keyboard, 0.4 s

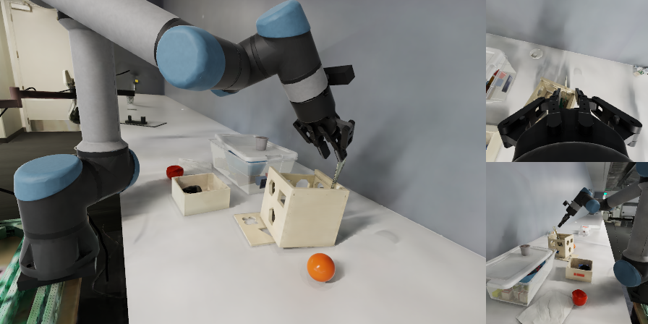R 204 135 543, 53 80 29, 59 -11 -80, 32. Camera 356, 2 30 95, 100 -8 0

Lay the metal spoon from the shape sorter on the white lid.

> d17 f29 w14 e1 j1
